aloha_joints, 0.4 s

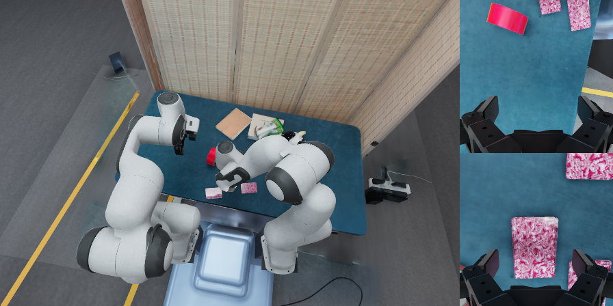R joints 16 9 27 -150 -12 159 88, 305 56 57, 1 0 -100, -98 -19 -1, 78. L joints -1 -41 1 -153 1 112 45, 334 253 314, 1 1 -100, -100 0 -1, 85. Camera -169 12 1244, 46 2 -89, 9 -100 2
[-0.015, -0.717, 0.014, -2.665, 0.016, 1.963, 0.781, 1.00, 0.278, 0.166, 0.463, -2.626, -0.209, 2.774, 1.534, 0.92]

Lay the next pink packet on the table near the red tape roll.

[-0.015, -0.717, 0.014, -2.665, 0.016, 1.963, 0.781, 1.00, 0.278, -0.239, 0.536, -2.720, 0.202, 2.503, 1.243, 0.98]
